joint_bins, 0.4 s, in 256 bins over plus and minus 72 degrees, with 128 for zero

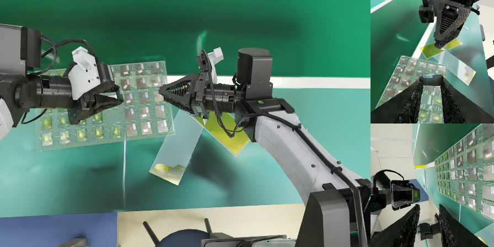R joints 5 97 53 -4 -65 45, 351 -44 135, 20 93 -32, -9 -31 -95, 32. L joints -5 95 65 -36 54 56, 341 63 149, 16 -83 -54, -97 -24 8, 29. Camera 131 -2 712, 26 -13 -96, -4 -99 12

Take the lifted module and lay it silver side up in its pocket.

130 119 126 111 152 108 85 120 136 141 113 100 133 63
